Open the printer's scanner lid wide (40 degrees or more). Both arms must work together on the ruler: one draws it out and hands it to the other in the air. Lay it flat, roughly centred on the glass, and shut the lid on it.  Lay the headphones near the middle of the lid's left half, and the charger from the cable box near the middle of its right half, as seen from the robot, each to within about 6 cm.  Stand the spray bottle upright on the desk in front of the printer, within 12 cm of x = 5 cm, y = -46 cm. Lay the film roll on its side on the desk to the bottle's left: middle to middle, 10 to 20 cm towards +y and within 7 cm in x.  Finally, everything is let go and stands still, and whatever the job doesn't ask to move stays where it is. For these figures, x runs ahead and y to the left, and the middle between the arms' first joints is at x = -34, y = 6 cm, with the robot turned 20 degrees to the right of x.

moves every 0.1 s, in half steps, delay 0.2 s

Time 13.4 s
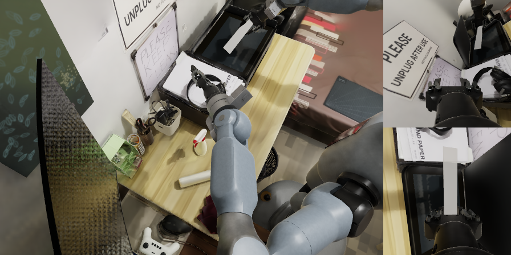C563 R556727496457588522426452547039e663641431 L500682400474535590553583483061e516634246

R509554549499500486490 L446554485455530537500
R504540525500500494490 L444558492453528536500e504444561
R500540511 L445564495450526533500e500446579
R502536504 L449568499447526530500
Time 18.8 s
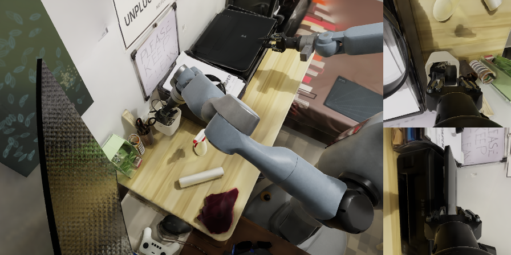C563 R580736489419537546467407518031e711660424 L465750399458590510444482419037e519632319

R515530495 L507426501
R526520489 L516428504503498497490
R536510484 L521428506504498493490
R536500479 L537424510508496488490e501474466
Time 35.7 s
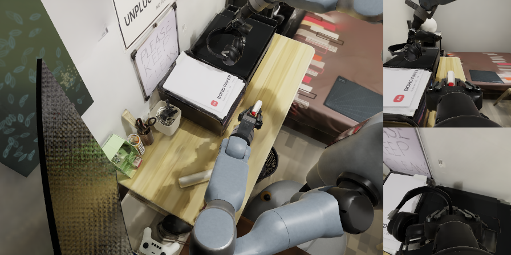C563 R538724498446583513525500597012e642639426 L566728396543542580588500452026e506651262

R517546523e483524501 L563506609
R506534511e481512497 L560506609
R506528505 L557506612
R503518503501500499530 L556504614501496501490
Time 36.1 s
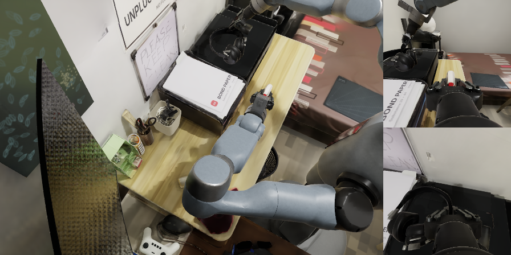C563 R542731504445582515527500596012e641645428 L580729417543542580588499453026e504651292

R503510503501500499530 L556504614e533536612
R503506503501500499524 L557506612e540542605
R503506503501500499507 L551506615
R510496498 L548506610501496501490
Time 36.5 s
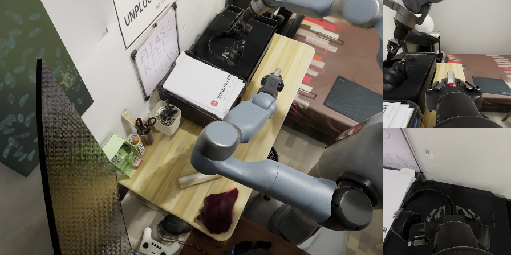C563 R542733505446583515527500596037e640645428 L593730440542542580588500453026e510656317

R517486496 L544506603
R531460493e522454493 L532520581e539550558
R541446491e532440489 L521530563e530558541
R552438488 L509540544
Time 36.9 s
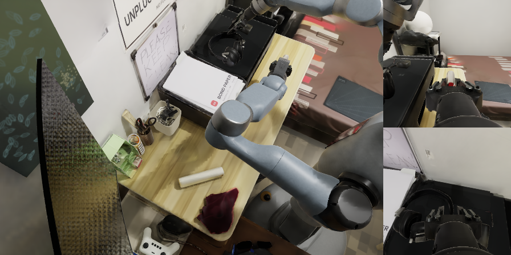C563 R544731504446583516527499596040e643642427 L605732460542542581589500454026e520662335

R557444485499502501500 L510536534
R577446487499506501500 L501528520
R594448486500510503500 L495526509e503532500
R606446486502512504500 L494518500499498501539e497528494
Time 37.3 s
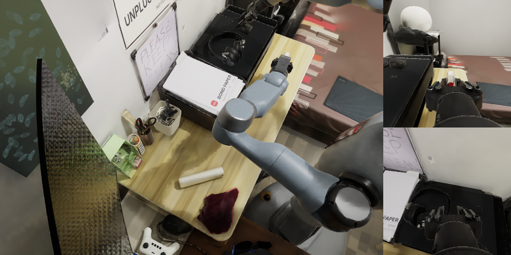C563 R556717503445582517529499596040e656628424 L609739468541542581589500455026e525671342

R605450480500512506500e600438465 L494506500500498500539
R594454483499510504500e583448460 L496498502501500501531
R587460485500510503500 L496504499499500501512
R562474492501508501500 L492498488
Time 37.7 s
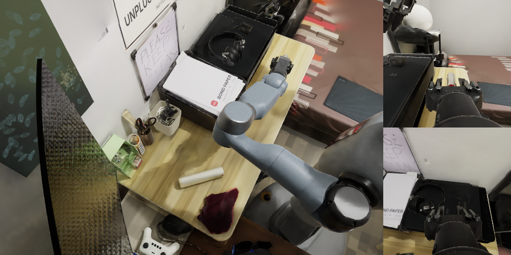C563 R575707502444580523537500593040e673618420 L608741468541542581590500455057e525674341

R539486490 L486490477
R517498491e498482485 L475470453
R508502497e484480488 L469458433e451480438
R503504497 L466454422e445478424
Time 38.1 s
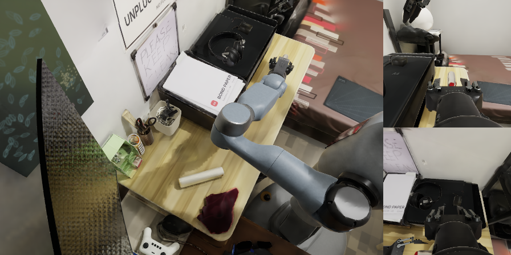C563 R586701500444578526541500591040e683613415 L605739464540542581590500456063e521672337

R504504498 L470458418499504501500
L461470401496512507500
Re483488492 L450480389493516510500
Re480486490 L436496378491518513500
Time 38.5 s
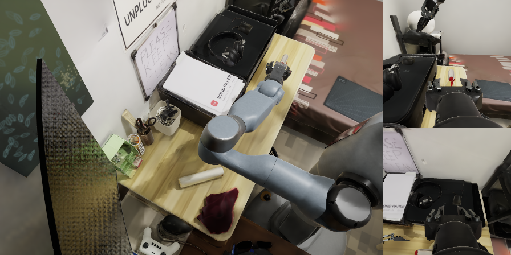C563 R586701500444579526541499591040e681611414 L598731450541543580589500454063e512667323

L434498371491522513500
L427500370488522513500e472468365
L428502371488522513500e482476366
L430500373491522513500
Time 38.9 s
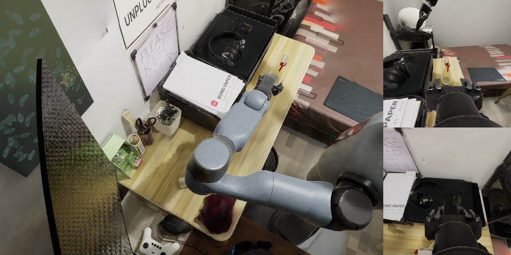C563 R586702500444579526541499591040e679610413 L585729426548552571581504442063e504658300

Re478486491 L425502371489520515500
Re477486490 L421504376488520513500
L417506380488520513500
L406516389489518515500
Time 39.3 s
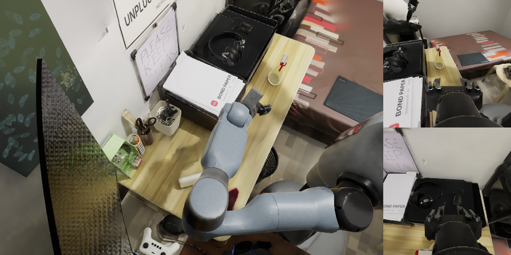C563 R586702500444579526541499591040e677609412 L569729396554563556568506427063e503654271

L401520395491518513500
L395528401489518512500
L386534408491516513500
Re484490494 L381542417491516513500e510520466
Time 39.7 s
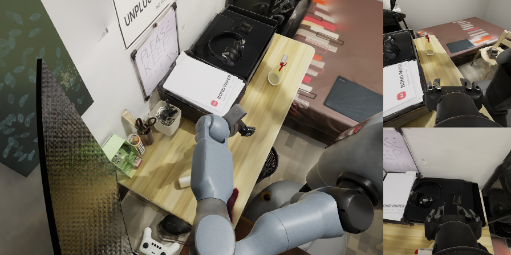C563 R586702500444579526541499591040e676608412 L553732375556571544557506418063e506654256

Re483490492 L378546420491514510500
L377550424491514510500
L374554425489514512500
L377556424489514512500
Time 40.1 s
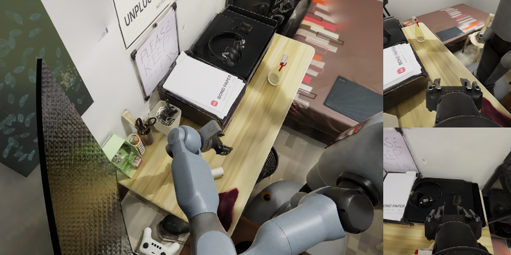C563 R586702500444579526541499591040e674607411 L531740358555578532544506410063e508657249

L377556424489514512500
L379558424489514512500
L382560424489514512500
L434574450493508507500
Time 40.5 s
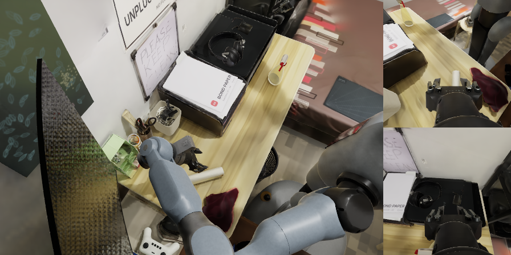C563 R586702500444579526541499591040e674607411 L507750343551583520531503405063e507658252

Re488494495 L488588478496502504500e491504530
Re487494493 L519572491e493500526
L521546495
L511520500
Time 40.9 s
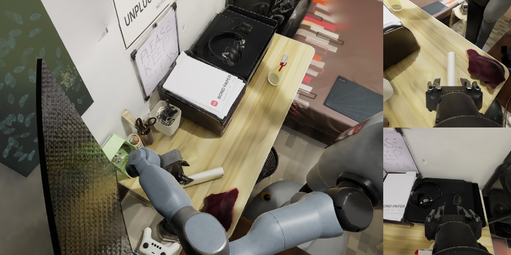C563 R586702500444579526541499591040e673606410 L497765335548586514526501404063e505658257

L505510494
L500504494
L500504494
L498504496
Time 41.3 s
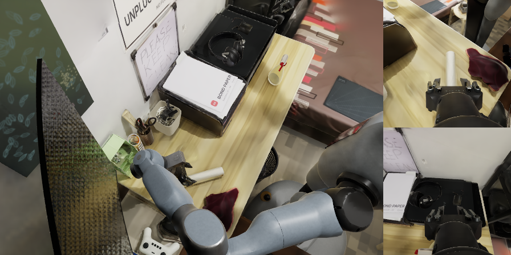C563 R586702500444579526541499591040e673606410 L499768336548586514526501403063e505659259

L498504496
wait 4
L510514501
L521526503
L536540503499500499500
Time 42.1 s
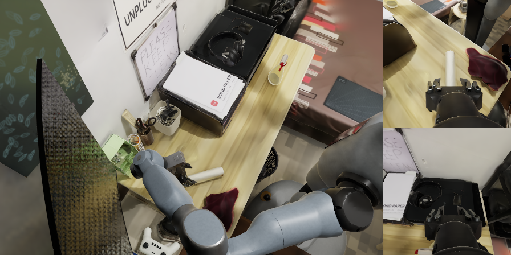C563 R586702500444579526541499591040e672606410 L499770335548587514526501404063e504659259

L540548507
L536544506
L528536502
L514518502500500500465
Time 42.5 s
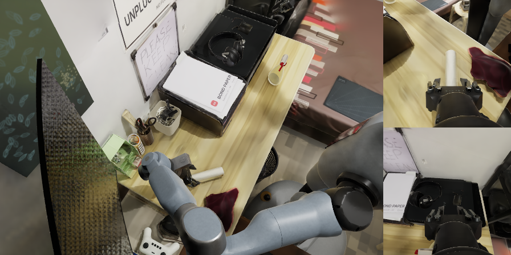C563 R586702500444579526541499591040e672606410 L504777336548587514527501404063e504660261

L508506500499500499465
L503498503500500500475
L501498501500500500486
L501498501500500500486
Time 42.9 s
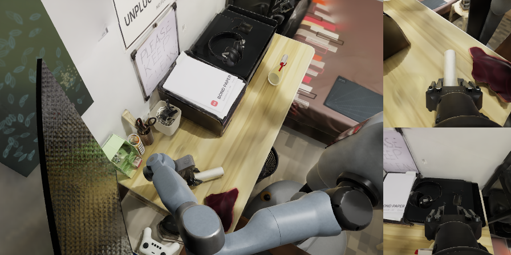C563 R586702500444579526541499591040e672606410 L507781336548587513527500404044e504661262

L501498501500500500486
L501486501
L501474501
L500454503
L502440504
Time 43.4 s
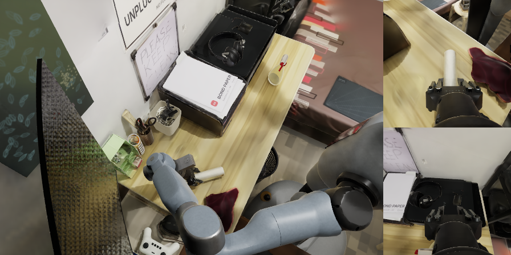C563 R586702500444579526541499591040e672606410 L507780336548587513527499404044e504661261

L499446507
L502460507
L502480504
L502490504
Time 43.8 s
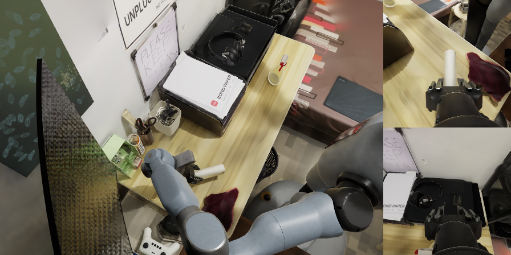C563 R586702500444579526541499591040e672606410 L507770336548587513527499404044e505658257

L500496503
L500496503
L500496503
L500496503
L500498503
hold
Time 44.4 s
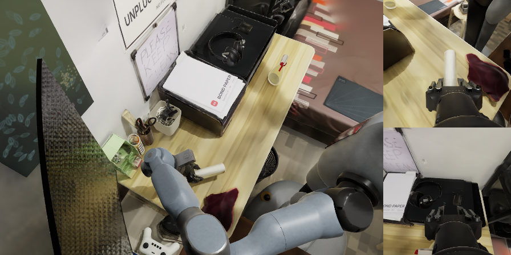C563 R586702500444579526541499591040e672606410 L507769336548587513527500404044e505658256

hold
L513498507
L526496510
L559494524504502501490
L583492533507502501490
L612488541506504500490
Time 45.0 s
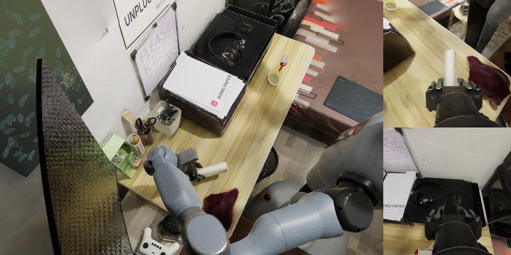C563 R586702500444579526541499591040e672606410 L511768338547587514528500404044e506658256

L621488543506504500490
L624488551507504501490
L621490554507504501490
L616492566506504500490
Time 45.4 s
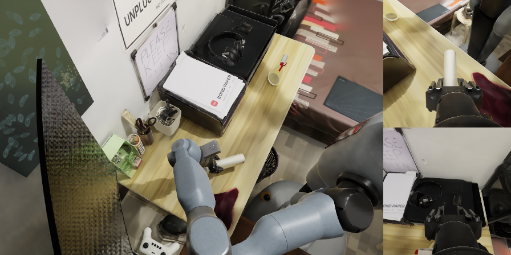C563 R586702500444579526541499591040e672606410 L534766348546587518528505404044e505657258

L609496573
L594500587503504500490
L583504593504504501490
L571508600e495516612
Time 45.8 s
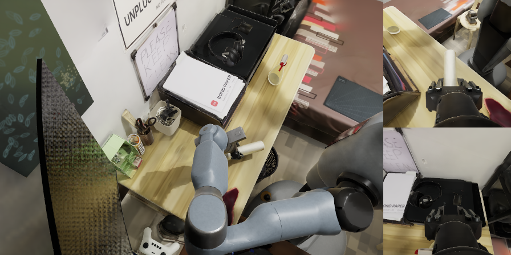C563 R586702500444579526541499591040e672606410 L553765362546586520527508404044e503655269

L560510609501500501490e502522616
L554510615504500501490
L550510614
L549512615
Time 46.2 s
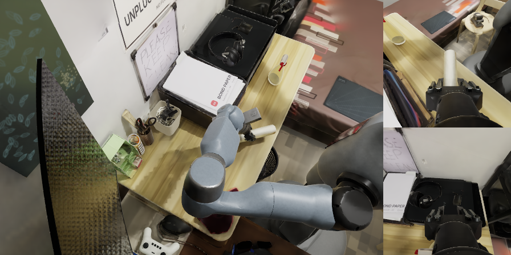C563 R586702500444579526541499591040e672606410 L568766383546586521525510404044e503658293

L547510620504498501490
L546510621
L547510620
L544512614
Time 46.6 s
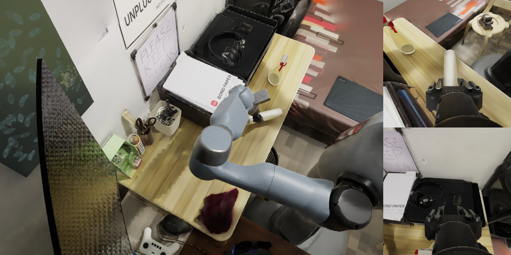C563 R586702500444579526541499591040e672606410 L580767409546586523525512404044e510662318

L540512607503498503490
L527528582e542546558
L522540559e534554542
L510550534
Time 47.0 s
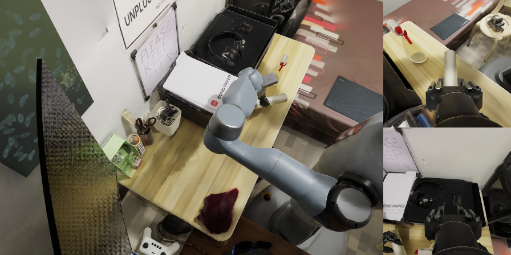C563 R586702500444579526541499591040e672606410 L590770429545586524524514404044e520668335

L508544527
L501534514
L496530504
L496518502500500500514
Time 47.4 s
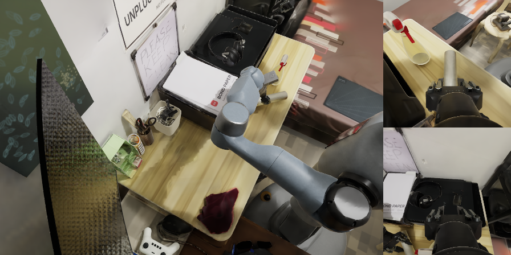C563 R586702500444579526541499591040e672606410 L593777434545586524525514404044e524675340

L499510501500502500512
L499504501500502500509
L499506499
L497506497
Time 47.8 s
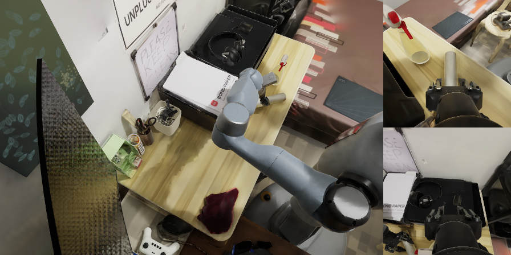C563 R586702500444579526541499591040e672606410 L592780434546586524525514404053e525677341

L499506499
L499504499
L493490496
L486478492
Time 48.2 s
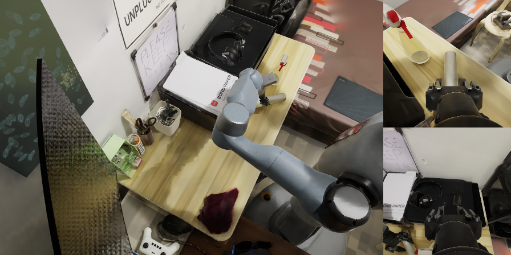C563 R586702500444579526541499591040e672606410 L592780434546586524525514404054e525676341

L477458487
L475444483
L478432474
L479428464
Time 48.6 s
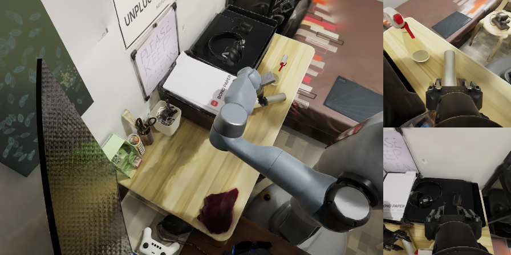C563 R586702500444579526541499591040e672606410 L588774432545586524525513404054e521672337

L484424450e459466441
L486422441e458466434
L495442455
L500460470
